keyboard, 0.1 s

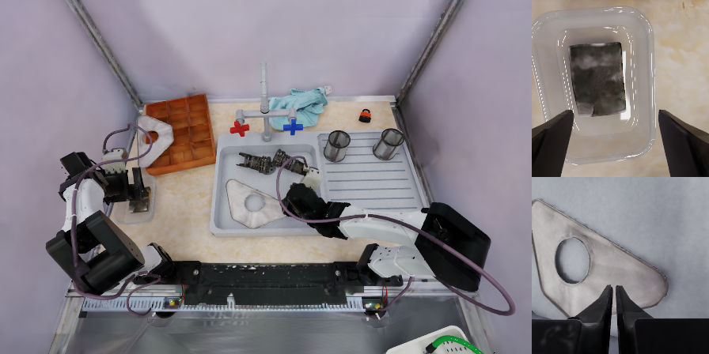R 35 784 342, -35 62 70, 87 49 0, 6. L -462 754 367, 2 84 55, 100 -5 4, 79. Camera 855, -3 87 49, 100 3 0

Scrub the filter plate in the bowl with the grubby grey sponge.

L> d1
